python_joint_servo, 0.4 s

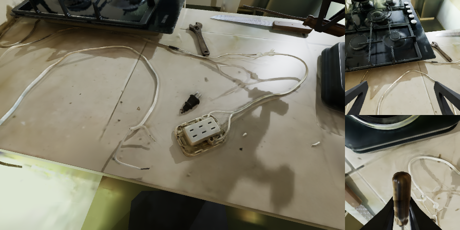R joints -117 52 121 -88 76 -20 -82, 565 -312 109, -2 0 -100, -77 64 2, 19. L joints 62 -54 -22 124 70 28 -88, 538 263 266, 76 -32 -57, -38 -92 0, 99. Torso joints 13. Base. Camera 216 24 304, 51 1 -86, 0 -100 -1
right.servo_j([-2.036, 0.911, 2.118, -1.541, 1.320, -0.343, -1.424])
right.gripper.move(0.019)
left.servo_j([1.090, -0.951, -0.392, 2.159, 1.214, 0.493, -1.541])
left.gripper.move(0.099)
torso.move(0.013)
base.move(0.000, 0.000, 0.000)

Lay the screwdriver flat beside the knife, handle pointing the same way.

right.servo_j([-1.844, 0.676, 2.029, -0.921, 1.386, -1.013, -1.390])
right.gripper.move(0.000)
base.move(0.000, 0.000, 0.001)
